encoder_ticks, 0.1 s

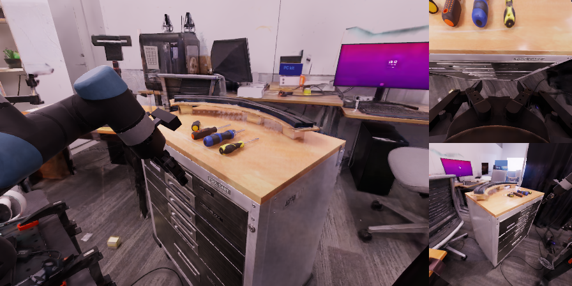R joints -216 -94 150 -168 -73 -34, 421 -56 -14, 47 1 -88, 2 -100 0, 85. Camera 201 -495 295, 58 71 -41, 77 -64 -1
-415,974,3755,132,1214,1661,85

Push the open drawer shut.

done
